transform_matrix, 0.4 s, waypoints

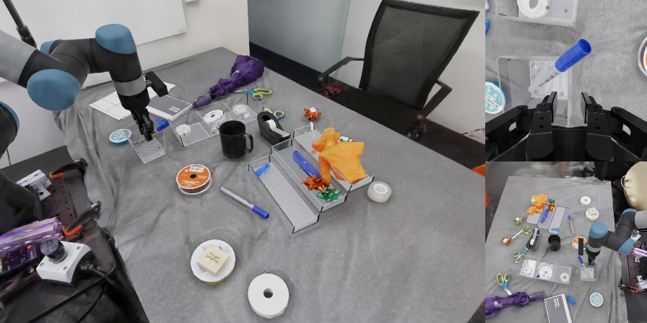R 405 2 121, -1 13 -99, 1 -99 -13, 30. Camera 273 -730 604, 40 62 -68, 81 -58 -6
matrix: 1.000 0.008 -0.006 0.405 0.009 -0.992 0.128 0.002 -0.005 -0.128 -0.992 0.121; gripper: 0.030

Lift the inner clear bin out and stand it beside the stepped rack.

matrix: 1.000 0.010 -0.005 0.405 0.011 -0.992 0.128 0.005 -0.004 -0.128 -0.992 0.105
